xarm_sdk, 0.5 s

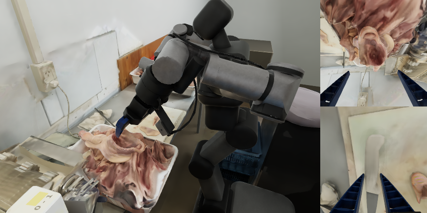R 414 10 57, 26 -9 -96, -96 7 -27, 33. L 208 487 301, 50 -2 -87, 5 100 0, 100. Camera -89 910 677, 34 -78 -52, -92 -40 0
right.set_servo_cartesian([414.0, 9.7, 57.2, -164.3, -3.6, -95.3])
right.set_gripper_position(278)
left.set_servo_cartesian([207.5, 486.8, 300.8, 179.8, 29.9, 177.0])
left.set_gripper_position(841)

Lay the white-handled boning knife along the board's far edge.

right.set_servo_cartesian([417.3, 13.6, 51.0, -163.9, -3.9, -94.1])
right.set_gripper_position(0)
left.set_servo_cartesian([207.4, 486.8, 300.8, 179.8, 29.8, 177.0])
left.set_gripper_position(850)
